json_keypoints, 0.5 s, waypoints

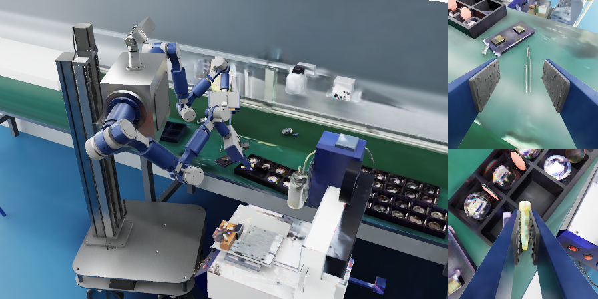R 427 54 118, 49 12 -86, 19 -98 -3, 9. L 297 316 136, 6 -76 -64, -100 -8 0, 50. Camera 496 -1560 1296, -9 82 -56, 99 10 0
{"right": {"points": [368.0, 40.0, 221.8, 424.4, 68.4, 118.8, 429.7, 40.3, 117.9]}, "left": {"points": [289.9, 407.2, 213.3, 262.0, 312.9, 136.2, 331.5, 318.3, 135.9]}}

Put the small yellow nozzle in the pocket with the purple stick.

{"right": {"points": [363.2, 57.3, 220.6, 418.7, 80.5, 116.3, 423.6, 61.1, 116.5]}, "left": {"points": [290.1, 407.1, 213.3, 262.1, 312.8, 136.1, 331.8, 318.3, 135.9]}}
